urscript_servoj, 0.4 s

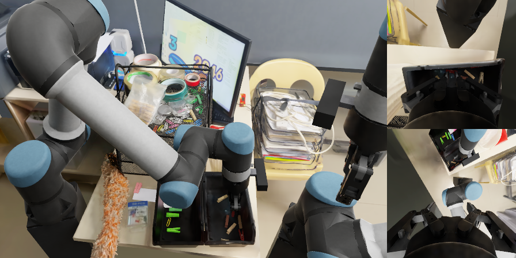R joints -160 -141 105 -49 -90 19, -128 -327 409, 0 -8 -100, 91 -41 3, 85. L joints -213 -69 112 -138 -89 -13, 34 -173 53, 1 -7 -100, -100 -5 0, 16. Camera -448 -87 794, 73 6 -68, 10 -99 2
servoj([-2.7995, -2.4652, 1.8298, -0.8518, -1.5742, 0.3342]) # right
rq_move(0) # right
servoj([-3.7174, -1.1963, 1.9566, -2.4025, -1.5524, -0.2326]) # left
rq_move(206) # left

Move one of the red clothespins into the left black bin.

servoj([-3.7155, -1.1659, 1.9661, -2.4420, -1.5525, -0.2312]) # left
rq_move(110) # left
